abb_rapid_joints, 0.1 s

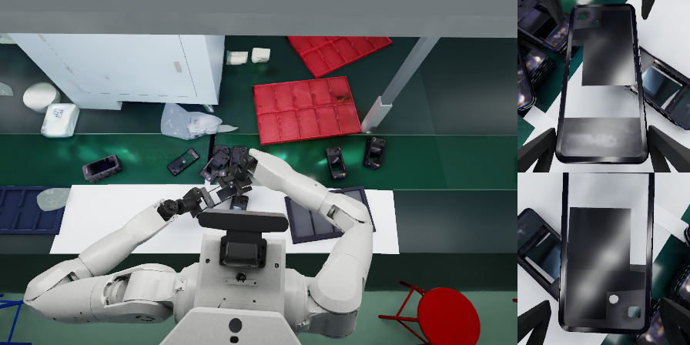R joints -44 -25 71 93 14 -23 77, 445 88 128, -25 34 -91, 82 57 -1, 89. L joints -18 64 -23 -122 29 24 16, 374 197 127, 42 -58 -70, -84 -54 -5, 72. Camera 21 -26 1413, 36 1 -93, 6 -100 2
T_ROB_R: MoveAbsJ [-44.0,-25.5,70.9,93.1,13.6,-23.4,77.1], vmax, fine, tool0;
T_ROB_R: g_MoveTo 88.6;
T_ROB_L: MoveAbsJ [-17.9,63.7,-23.4,-122.2,28.5,24.4,15.9], vmax, fine, tool0;
T_ROB_L: g_MoveTo 72.5;

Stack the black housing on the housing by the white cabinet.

T_ROB_R: MoveAbsJ [-44.3,-26.3,70.5,94.3,13.4,-23.3,77.3], vmax, fine, tool0;
T_ROB_R: g_MoveTo 89.6;
T_ROB_L: g_MoveTo 63.9;
